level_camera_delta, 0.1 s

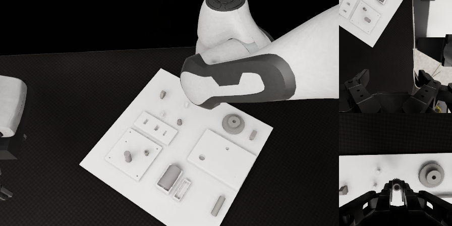R 107 690 448, 3 100 3, 82 0 -57, 14. L -243 449 167, 1 100 0, 2 0 -100, 85. Camera 771, 0 87 50, 100 0 0

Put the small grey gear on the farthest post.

R485501524497502504486
